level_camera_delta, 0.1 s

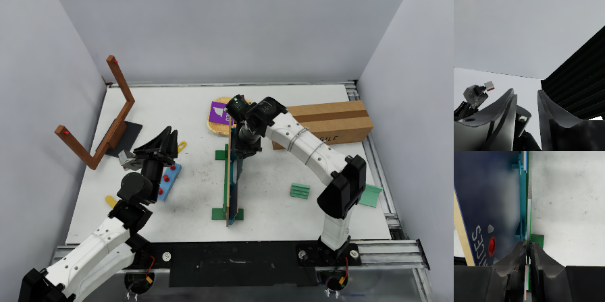R 34 765 441, -14 95 29, 99 15 -4, 3. L -175 639 439, 11 -17 98, -43 -89 -11, 23. Camera 959, -2 86 51, 100 2 0

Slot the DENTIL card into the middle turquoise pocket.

R492498496500498503497 L500500500500500500501
